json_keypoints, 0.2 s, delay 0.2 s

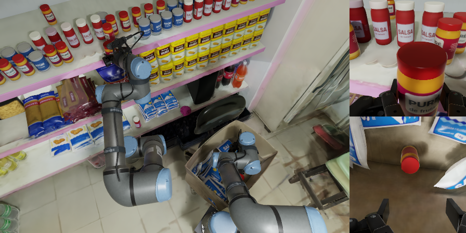R 370 -269 410, 0 -29 -96, 100 1 0, 75. L 231 552 917, 17 91 -38, 98 -18 0, 52. Camera -184 -175 1634, 40 32 -86, 63 -78 0
{"right": {"points": [369.2, -234.7, 524.5, 322.1, -269.5, 409.6, 417.0, -269.0, 409.7]}, "left": {"points": [210.5, 443.1, 962.3, 266.0, 545.7, 916.7, 195.7, 558.7, 916.6]}}

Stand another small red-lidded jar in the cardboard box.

{"right": {"points": [393.3, -208.1, 655.3, 343.4, -209.2, 536.1, 435.3, -236.8, 536.5]}, "left": {"points": [214.2, 329.2, 926.0, 271.1, 425.7, 880.2, 241.5, 437.9, 880.3]}}
